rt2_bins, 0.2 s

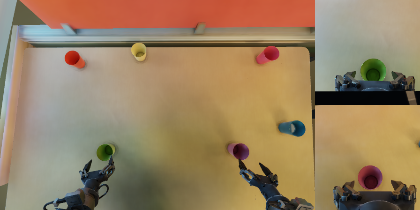R 425 -321 141, 50 -5 -87, -19 -98 -5, 89. L 431 307 129, 48 10 -87, 20 -98 0, 89. Camera 588 62 808, 11 1 -99, 1 -100 -1

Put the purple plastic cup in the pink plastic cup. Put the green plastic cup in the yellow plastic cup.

0 130 130 126 125 129 128 0 128 128 128 128 128 128 0
